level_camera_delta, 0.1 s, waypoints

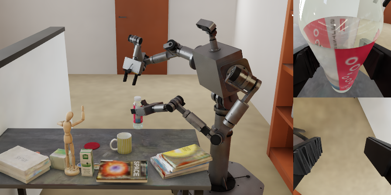R -121 692 2223, -25 96 -11, -81 -15 56, 72. L -55 733 1794, -61 34 72, 76 -1 65, 54. Camera 894, 0 34 94, 100 0 0

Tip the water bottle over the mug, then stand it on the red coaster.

R502501501500500500500 L499500498503498497489
